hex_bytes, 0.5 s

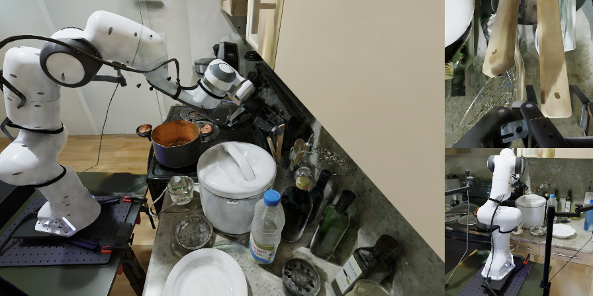R 213 384 632, 71 50 -49, 59 -4 81, 34. Camera 639, 0 59 80, 100 0 0

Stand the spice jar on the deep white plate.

8057FB7FE7FE7F980562D
